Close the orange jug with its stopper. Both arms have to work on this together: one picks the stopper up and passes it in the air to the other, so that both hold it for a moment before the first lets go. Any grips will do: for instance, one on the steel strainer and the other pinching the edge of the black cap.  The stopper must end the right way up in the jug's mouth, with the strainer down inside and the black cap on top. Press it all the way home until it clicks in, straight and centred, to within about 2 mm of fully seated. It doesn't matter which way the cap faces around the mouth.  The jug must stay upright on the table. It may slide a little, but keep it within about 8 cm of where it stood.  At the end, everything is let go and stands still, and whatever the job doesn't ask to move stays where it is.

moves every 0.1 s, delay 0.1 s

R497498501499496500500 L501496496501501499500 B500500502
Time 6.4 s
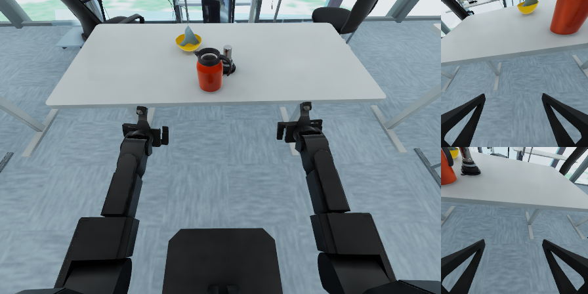C560 R570628349508551585599487498100e577607231 L433632347490554584599516502099e428607229

R493495502498493499500 L501492493502503499500
R491489503497488497500 L502485483503506498500
R483483505497482497500 L499481475503507498500
R479473510498477496500 L496474469504508499500
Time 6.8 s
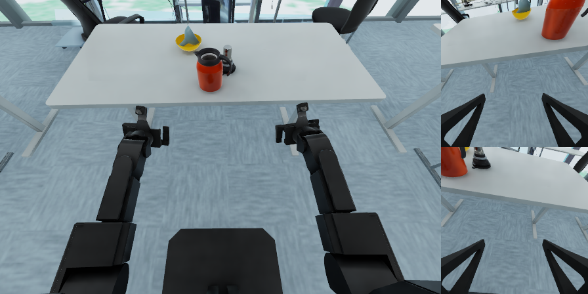C560 R564629347493558581598488517099e582605233 L436627342498552586599511495099e426606224

R478468513497475496500 L499468468506509498500
R478469513497474495500 L500466467506510497500
R477472512497474495500 L500467466505510497500
R478477511495475495500 L499467467506509498500
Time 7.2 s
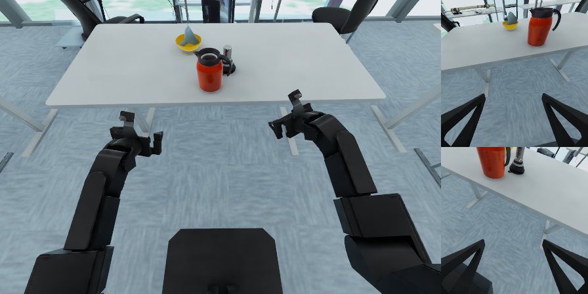C560 R553618350465563569583486555099e593598244 L438615330514546588598506481099e418603212

R480481510494476496500 L501467468506510498500
R480481511494476496500 L502469467505510498500
R481482511494476495500 L500468467506510498500
R481482512494476495500 L501468467506510498500
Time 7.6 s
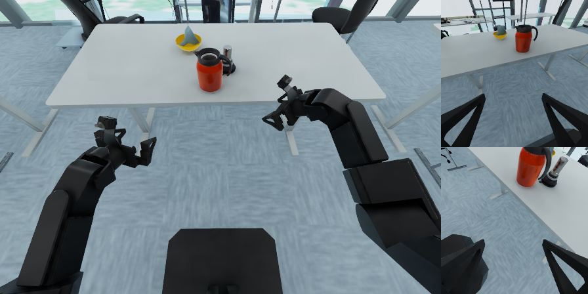C560 R542610351445570545555490583099e598588261 L439603318529539587595502468099e410597201

R481483511494476495500 L501469467505510498500
R482484511493476495500 L503468467505510497500
R480485511493476495500 L502469467505510498500
R481488512494480495500 L502474472504508499500
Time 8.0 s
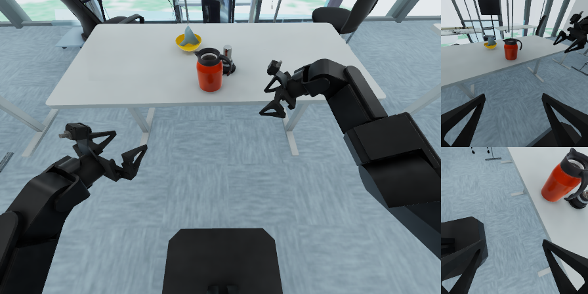C560 R534602353437576516519495598099e596574279 L441591305544531584589499454099e402589191

R480490510494484497500 L501479477504507500500
R487496506495490497500 L502485484503505499500
R493499505496494497500 L500492488501503500500
R496500502498497499500e497486510 L500495494
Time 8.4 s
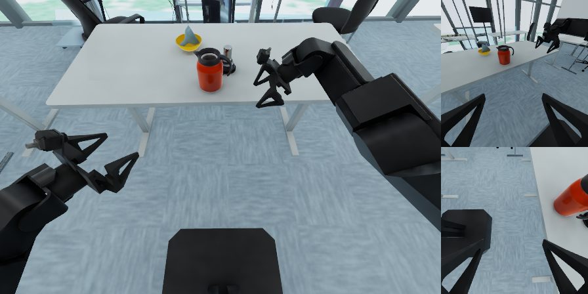C560 R529599355437578502502500600099e591564291 L441585299550527582586500448099e398583186

R497499504e500490506 L499498497
R501499503 L499499498
R503498503 L499499498
R503497504 L500500498
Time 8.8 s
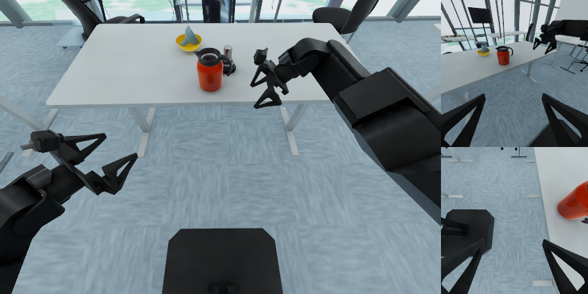C560 R527599354436577499500502600099e591561293 L441584298550527582585500448099e398582185

R503497503 L500500498
R502497503
R502499502
hold
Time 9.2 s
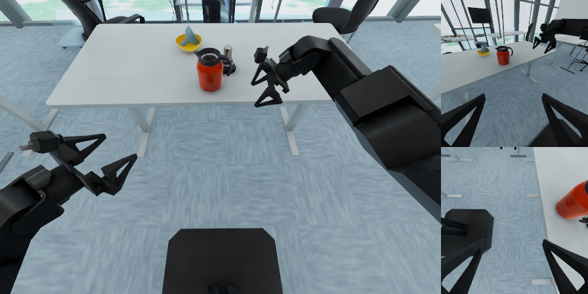C560 R527598355437578499500501600099e591561293 L441584298551527582585500448099e398582185

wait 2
B505500500
B510500500
B515501500
B519501500
B520501500
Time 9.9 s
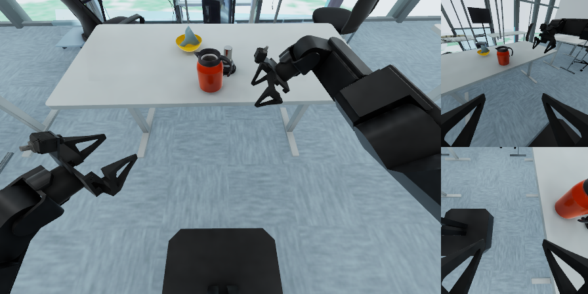C560 R527598356437578499500501600099e591561294 L441584298551527582585500447099e398582185

B520501500
B520502500
B520502500
B520502500
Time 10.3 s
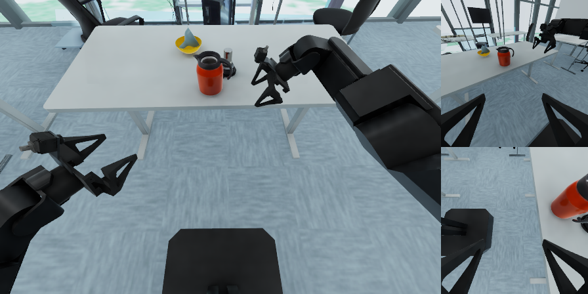C559 R530597358437578499499501600099e593559297 L444583300550527582585500448099e401581187

B520502500
B520503500
B520503500
B520503500
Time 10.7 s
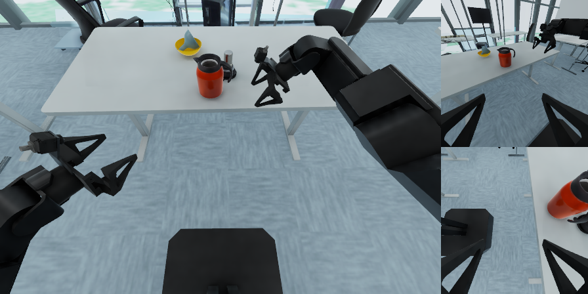C559 R529597359437578499499501600099e593559297 L444583300550527582586500448099e401580186

B520503500
B520502500
B520502500
B520502500
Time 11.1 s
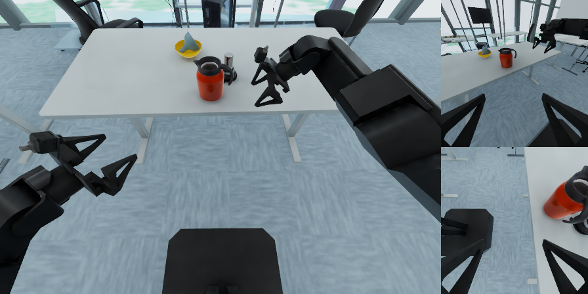C560 R532593358437578498498501600099e596555298 L447579299549527583586500449099e406576185

B520502500
B521503500
B521503500
B521503500
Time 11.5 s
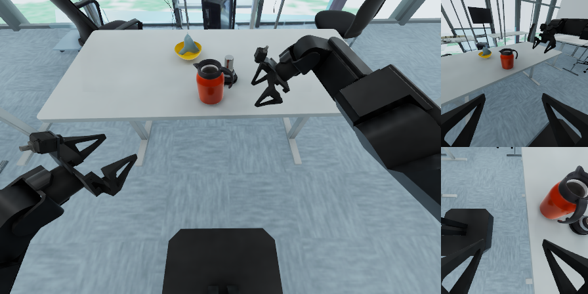C560 R529598359437578499500501600099e593560297 L443584301550527582585500448099e400581187

B520503500
B520502500
B520502500
B520502500
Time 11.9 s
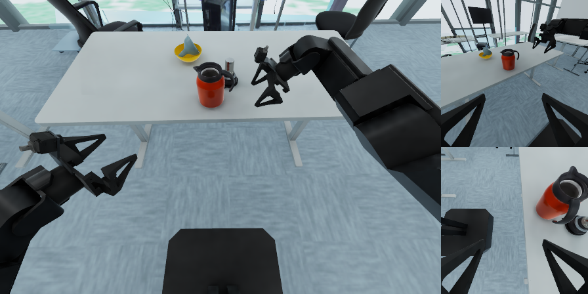C559 R529594362437578499499501600099e593556301 L444580303550527582586500448099e401578189

B520502500
B520503500
B520503500
B520503500
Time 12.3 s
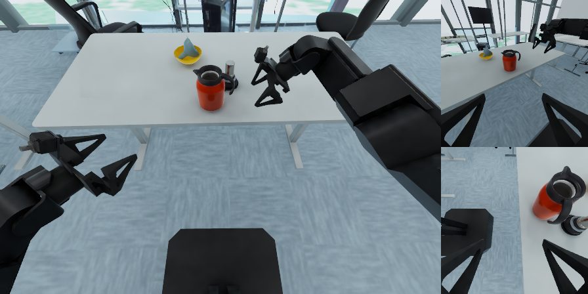C559 R532597357437578499499501600099e596559296 L446582298550527582586500448099e404580185

B520503500
B520502500
B520502500
B520502500
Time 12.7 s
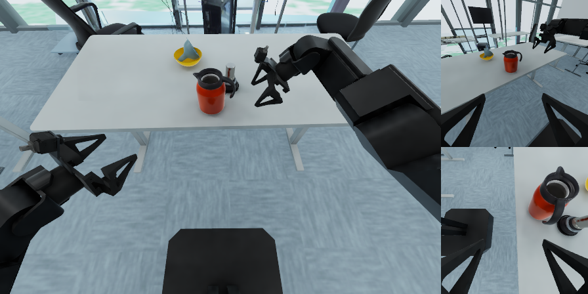C560 R529597358437578499499501600099e594559297 L444583299549527583586500449099e402580185

B520502500
B520503500
B520503500
B520503500
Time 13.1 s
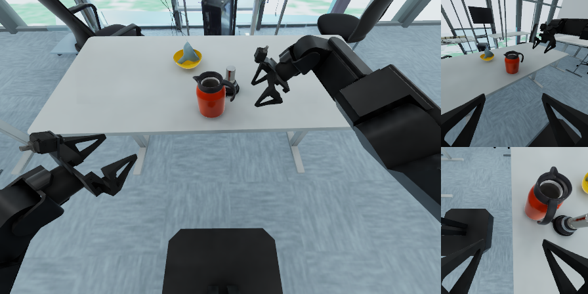C559 R531598357437578500501501600099e594560295 L444583300551527582585500447099e400581187

B521503500
B521502500
B521502500
B520502500
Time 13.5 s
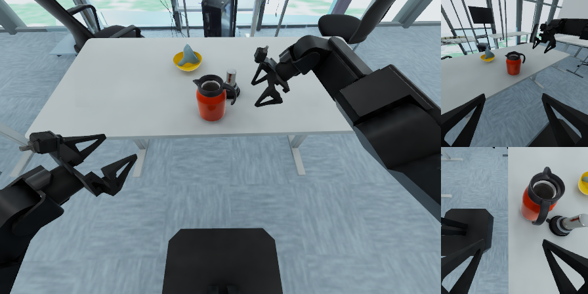C560 R528598360437578499499501600099e592560299 L442583302550527582586500448099e400581188

B520502500
B520503500
B520503500
B520503500
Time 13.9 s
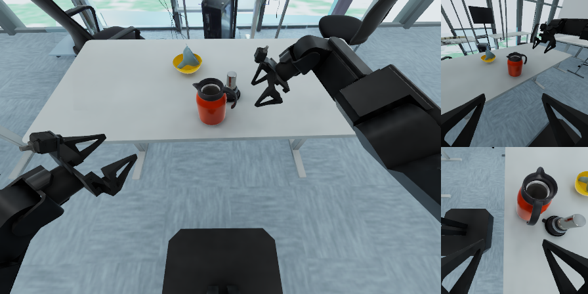C559 R530598359437578498498501600099e594561299 L445584300549527583586500449099e403582186

B520503500
B520502500
B520502500
B520502500
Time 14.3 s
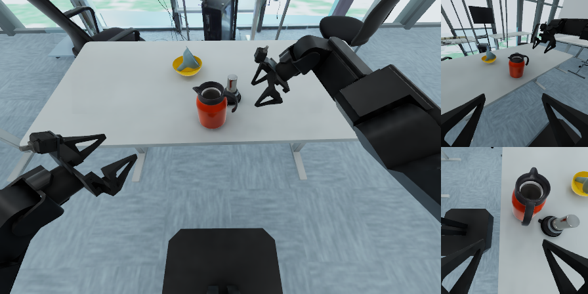C560 R533600357437578500501501600099e596563294 L446586301552527581584500446099e401584188

B520502500
B520503500
B520503500
B520503500
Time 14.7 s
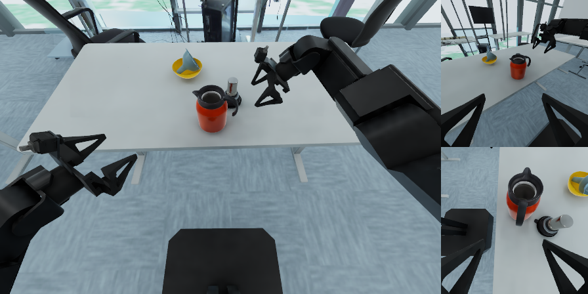C560 R528598361437578499499501600099e592560299 L443584303550527582586500448099e400581189

B520503500
B520502500
B520502500
B521502500
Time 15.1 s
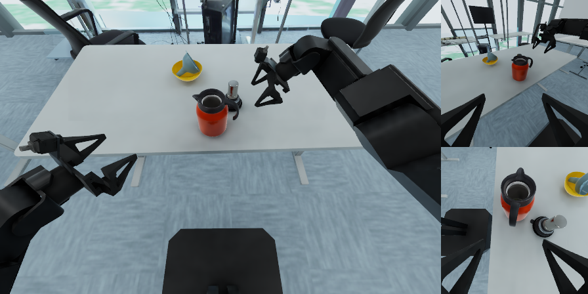C559 R530595361437578499499501600099e594557299 L445581302550527582586500448099e402578189

B521502500
B521503500
B520503500
B520503500
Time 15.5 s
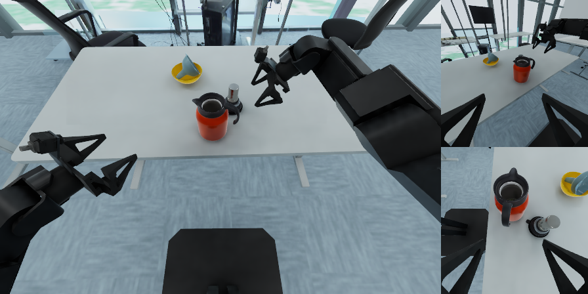C559 R529594363437578498497501600099e594557302 L445580303548527583586500450099e404578188

B520503500
B520502500
B520502500
B520502500
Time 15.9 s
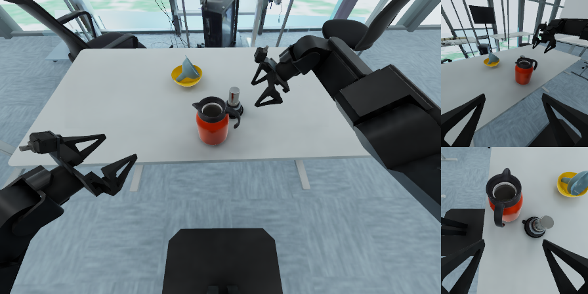C559 R529596361437578499500501600099e593558299 L444581303550527582585500448099e401579189

B520502500
B520503500
B520503500
B520503500
